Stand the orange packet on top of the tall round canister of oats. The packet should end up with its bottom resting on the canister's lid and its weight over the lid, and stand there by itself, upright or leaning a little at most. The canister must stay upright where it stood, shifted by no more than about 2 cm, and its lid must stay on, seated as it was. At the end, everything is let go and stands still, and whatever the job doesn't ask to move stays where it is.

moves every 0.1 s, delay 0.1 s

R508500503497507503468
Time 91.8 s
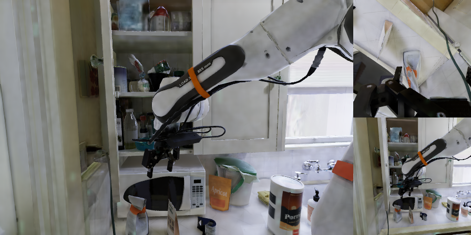C506 R482568399484598509428495431084e578471317

R516501506493514507468
R523501510491520510471
R529500512490522512480
R531499510490524512489
R531498508490524513500
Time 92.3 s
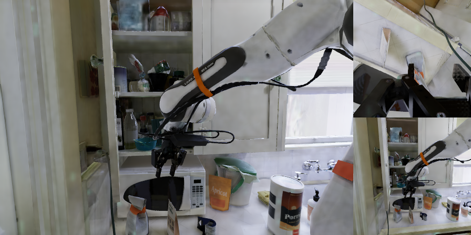C506 R489569403476597502417480448052e581471316

R530498507490524513500
R530498507490524513500
R530498507490525513500
R531499507490525513500
R531499507490525513500
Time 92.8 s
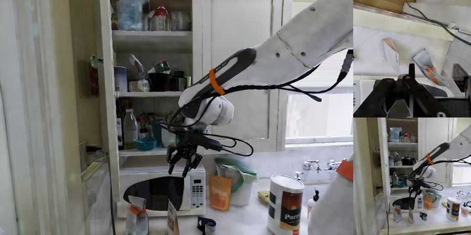C506 R499570407461592498410462478052e585471314

R531499508490525512500
R531500508490525512500
R530500508490525512500
R530500508490525513500
R530501509489525513500
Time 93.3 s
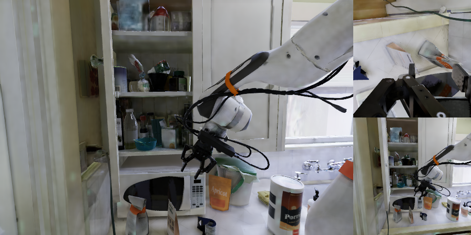C506 R510572411449586499414450507052e589472311

R530501509489525513500
R530501510489525513500
R529501510489525513500
R529501510489525513500
R529501511489525512500
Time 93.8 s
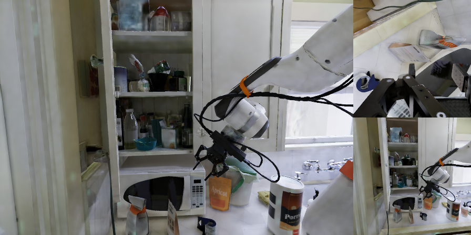C506 R522574416436577505431440542052e592473310

R529501511489524512500
R528502512489524513500
R528502512489525513500
R528504513489525513500
R528505513489525512500
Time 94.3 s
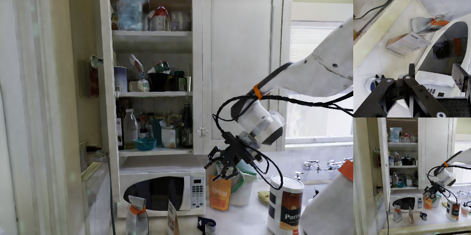C506 R533576421428568515457439567052e594473310

R527505514489525512500
R527506515488525512500
R527508516488524512500
R527509517487524512500
R527511518487524512500
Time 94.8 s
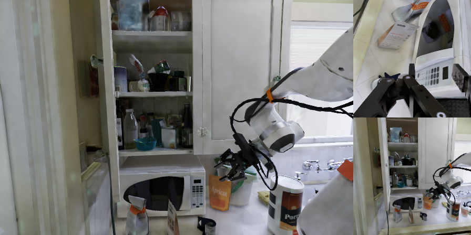C506 R542578426425560528485444582052e595473310

R527511518487524512500
R526512519487525512500
R526512519487525512500
R525513519487524512500
R524513519487524512500
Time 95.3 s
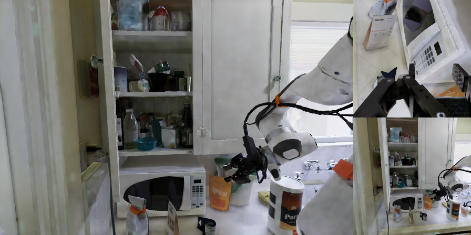C506 R552582432427553543521458588052e594473315

R524513520487524512500
R523513521487524512500
R522512523487524511500
R522512524487524511500
R520512526487524511500
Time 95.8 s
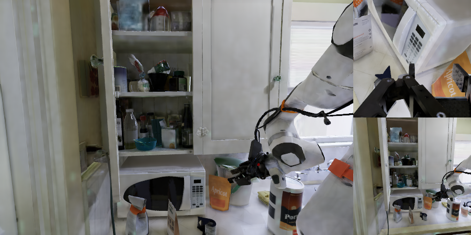C506 R560587438434550556552476582052e592472320

R519513527487524512500
R518514527487524512500
R517515527487524512500
R512512521490517508500
R510511521491516507500
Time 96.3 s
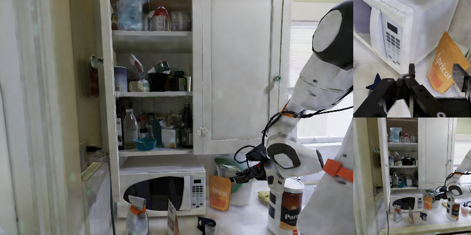C506 R565591444443549566575496566052e589472327

R509510520491515507500
R509509520492516507500
R507507516493512505500
R506506515494510504500
R505505514494510504500
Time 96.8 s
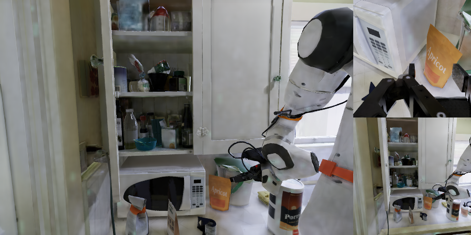C506 R568594448450550571584507555052e586472332

R505505515494510504500
R504506514494510505500
R503506515494510505500
R502505512495508503500
R501504510496506502500
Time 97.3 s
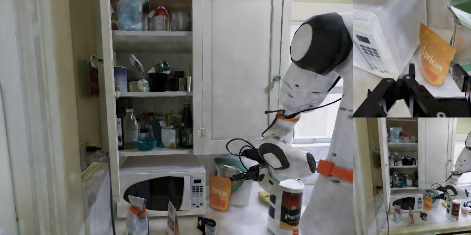C506 R569595451454551573588514545052e584472335

R500502508497504501500
R500501507498503501500
R500500507498503500500
R500500506
R500500505
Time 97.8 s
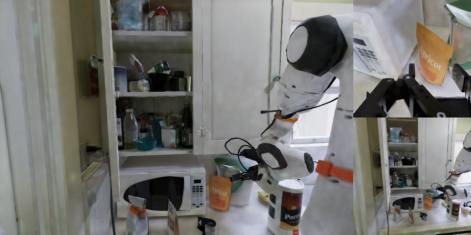C506 R570596452456552573589515542052e583472336

R499500504
R500501502
hold
hold
hold
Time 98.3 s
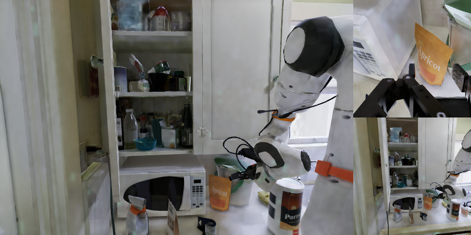C506 R569596453457553573590516541052e582472337

hold
hold
R497510508502500501532
R493521517504501502532
R490532525506501502530
R489542530506501501521
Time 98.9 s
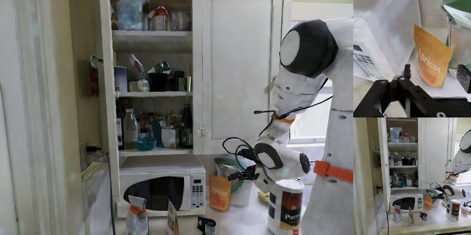C506 R568598455457551575590517540068e580473340

R492537525505500500512
R491536528505500499500
R491530528506500499500
R491524527506500500500
R491520525505499499500
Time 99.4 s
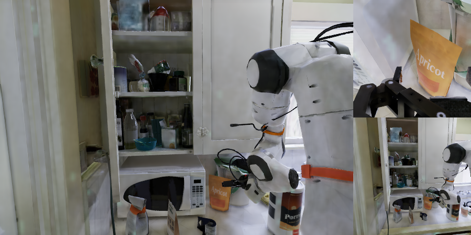C506 R564611465459546579591518538085e569480358

R493515523504499499500
R494510521503499499500
R495507518503499499500
R496504513503499500500
R497503511
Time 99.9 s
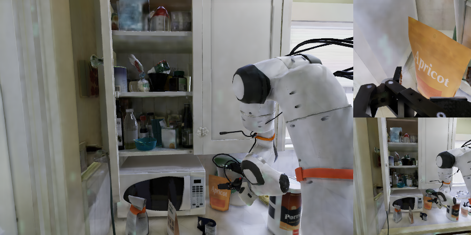C506 R561616471459545579591516538085e563485365

R497502510
R497502510
R497502510
R497502510
R498501507
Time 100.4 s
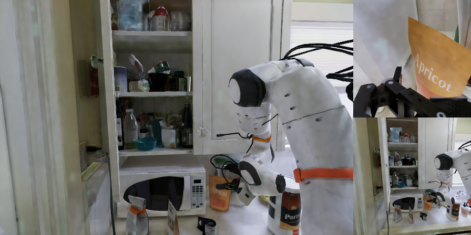C506 R560617474459545579591516538085e561487367

R499500505
R500499504
R501498503
R501497503
R502497502
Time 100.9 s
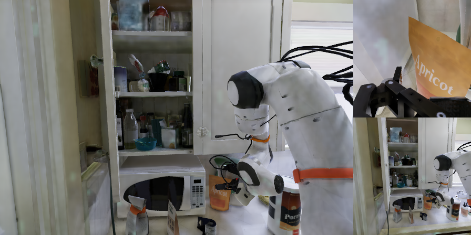C506 R559617475459545579591516539085e561488368

R503498501
R503498501
R503499500
R502499500
hold
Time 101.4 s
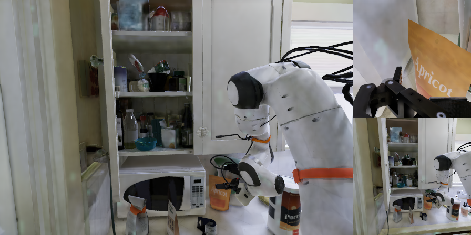C506 R560617475458543580591516539085e561488369

hold
hold
hold
R500500498500500499460
R501500496500500499460
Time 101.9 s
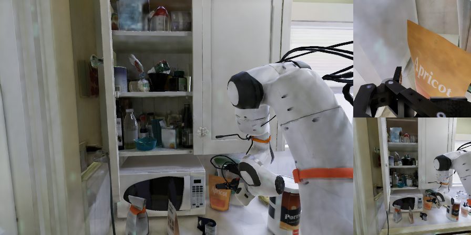C506 R560617475458543580591516539082e561488369

R502500495500500499460
R502500494500500499460
R502500493500499500460
R502500492500499500460
R501499492500499500460
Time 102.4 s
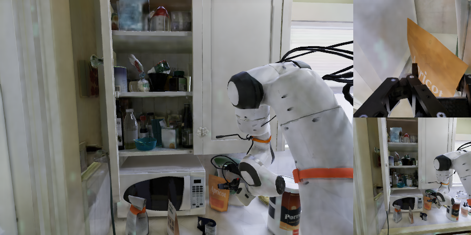C506 R561617475459543580591516538035e561488369

R500499492500499499465
R499499493500499499474
R499498493500499499483
R499498493500499499491
R499498493500499499492
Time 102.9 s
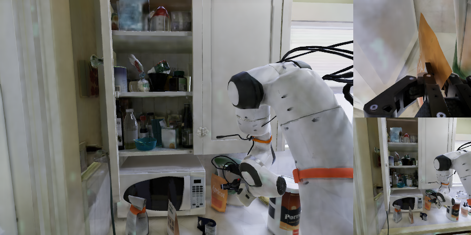C506 R561617475459543580591516538008e561488368

R499493491500499499493
R500487488500499499493
R501482481
R502477475
R503475471
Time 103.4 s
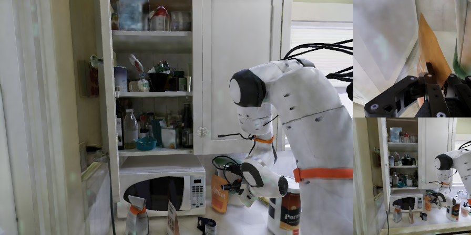C506 R562616471458544580591516539006e563486366

R502475469
R502477471
R500481479
R500483483
R500485486
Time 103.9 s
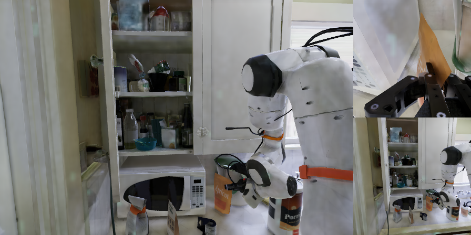C506 R563611462459543580591516538006e568480358

R501486488
R501487489
R501487490
R501487490
R502487490
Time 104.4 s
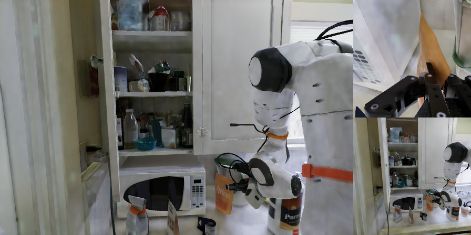C506 R563609458458543580591516538006e571478354

R502488492
R501489495
R501491498
R501492499
R501493500
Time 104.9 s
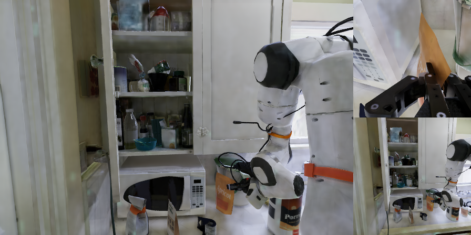C506 R563608456458543580591516538006e573477351

R501493500
R501494501
R500495501
R499497500
hold
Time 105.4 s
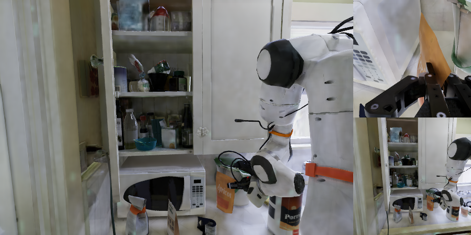C506 R564606456459544580591515539006e574476350

hold
R500502500
hold
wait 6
R504487494500498500495
R509472487500496500495
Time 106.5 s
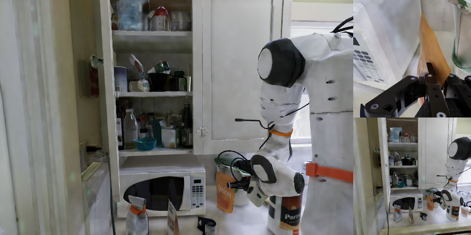C506 R564606456458544579591515540006e576475347

R514454475500493501495
R517438465500491503495
R519428457501490504495
R520424451502490505495
R513441462503494505495
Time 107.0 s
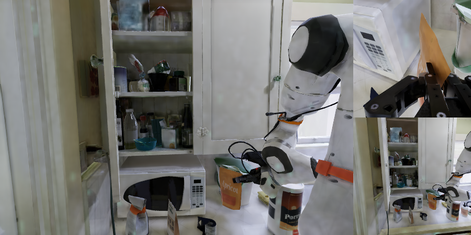C506 R570592446448548571584514552006e587473329

R514441465503494505495
R516441466502492505495
R524437468501491504495
R532431470501492504495
R538430474502495505495
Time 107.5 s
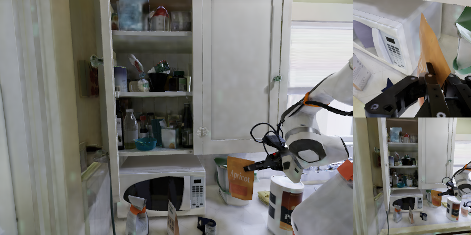C506 R577575436440547565578514562006e598476302

R541434476501498505495
R542446483500499504495
R541456490499500504495
R541464496499500503495
R543473500498500503495
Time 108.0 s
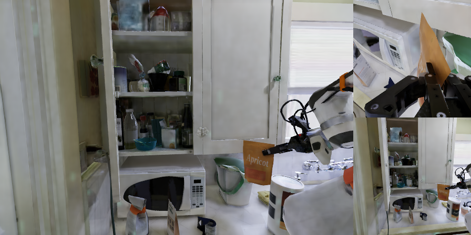C506 R595554428437544565575513564006e595482284

R545478502497499503495
R548482503497499503495
R551489505496499502495
R552494507496499502495
R549498508496499501495
